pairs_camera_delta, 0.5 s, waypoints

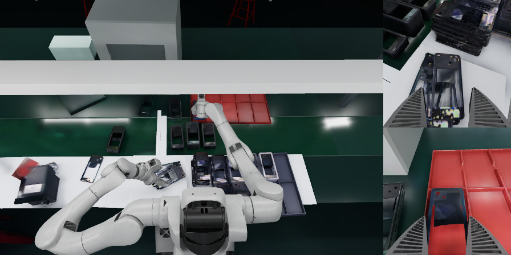R 50 -119 1526, -2 -7 100, 100 1 3, 76. L -151 264 1252, 44 27 85, 46 75 -48, 90. Camera 1279, 1 -53 -85

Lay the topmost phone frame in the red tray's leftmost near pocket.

R: position x=-1 y=-2 z=+1 rotation rx=+0.3 ry=+1.0 rz=-0.6 grip=-11 | L: position x=-1 y=+0 z=+1 rotation rx=+0.4 ry=-0.4 rz=+0.7 grip=+1
